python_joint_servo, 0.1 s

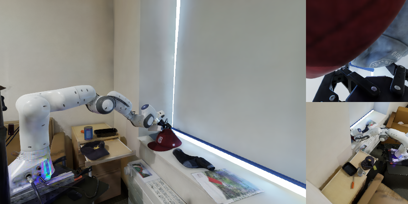R joints -17 79 -4 -47 -2 172 -10, 890 -311 113, 67 -28 -69, 19 96 -20, 89. Camera -386 -825 539, 88 46 -12, 46 -89 3
arm.servo_j([-0.302, 1.377, -0.063, -0.828, -0.041, 3.010, -0.176])
arm.gripper.move(0.089)

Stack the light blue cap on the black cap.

arm.servo_j([-0.299, 1.376, -0.067, -0.834, -0.047, 3.013, -0.172])
